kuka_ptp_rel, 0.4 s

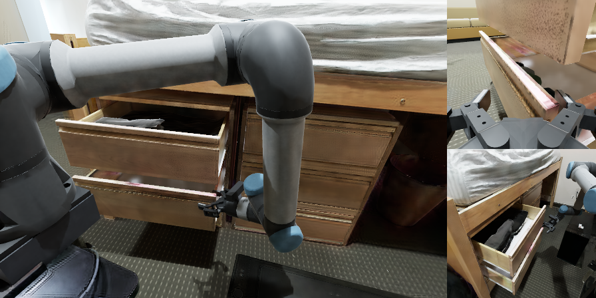R joints -235 -7 88 -103 -44 -163, 462 -117 -719, 22 94 -26, 97 -23 -1, 85. Camera -135 -374 -128, 83 28 -49, 34 -94 4

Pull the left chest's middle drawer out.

PTP_REL {A1 -2.01, A2 -0.64, A3 2.46, A4 -1.97, A5 -2.10, A6 -0.64}
GRIP(84.9)
